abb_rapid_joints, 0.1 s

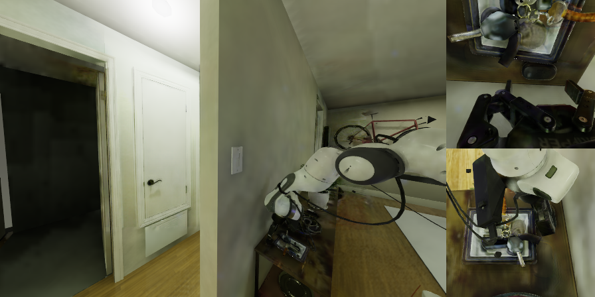R joints -16 61 -8 -88 43 160 -63, 662 -290 54, 30 2 -95, -7 100 0, 88. Camera 364 477 643, 69 -72 -6, -73 -69 1
MoveAbsJ [-16.2,61.2,-7.7,-88.3,43.1,160.3,-63.5], vmax, fine, tool0;
g_MoveTo 87.6;

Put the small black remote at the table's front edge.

MoveAbsJ [-16.5,61.2,-7.2,-88.4,43.3,160.5,-63.8], vmax, fine, tool0;
g_MoveTo 87.2;
